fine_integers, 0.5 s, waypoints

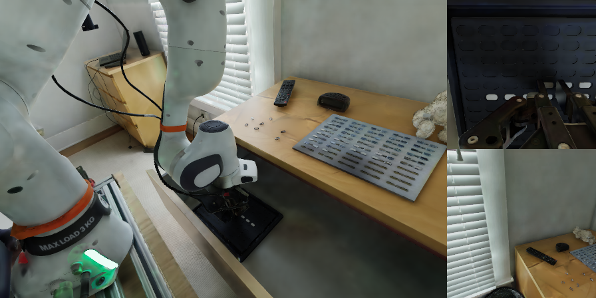R 338 -13 -200, 2 0 -100, -9 100 0, 18. Camera 121 -403 407, 40 69 -60, 79 -60 -16
33830,-1253,-19975,-1466,31206,17,1774

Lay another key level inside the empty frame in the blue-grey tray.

33895,-1290,-20863,-1387,31220,-34,1785
